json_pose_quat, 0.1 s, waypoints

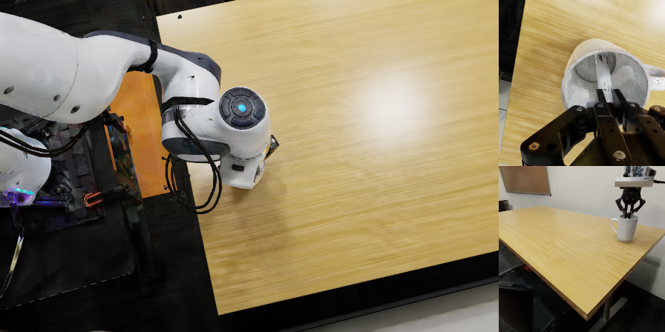R 511 -167 116, 2 -4 -100, 97 25 1, 16. Camera 442 -394 1193, 6 21 -98, 96 -28 0
{"arm": {"position": [0.511, -0.167, 0.116], "rotation": [0.021, 0.613, 0.790, -0.012], "gripper": 0.016}}

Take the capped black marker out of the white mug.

{"arm": {"position": [0.506, -0.161, 0.188], "rotation": [0.093, 0.591, 0.798, -0.070], "gripper": 0.000}}
